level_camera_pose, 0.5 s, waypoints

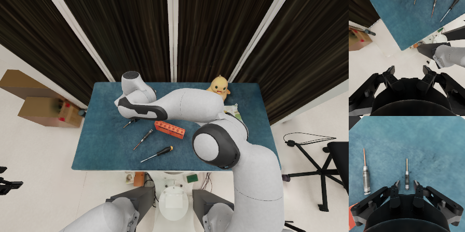R -257 796 334, -20 96 -21, -69 1 72, 41. L -552 508 -6, 3 100 -2, 86 -3 -50, 85. Camera 830, 0 92 39, 100 0 0
R436699333480596479431501572041 L362627248503600498586497450085

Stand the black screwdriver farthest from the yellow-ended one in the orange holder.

R435705333479596480430500572041
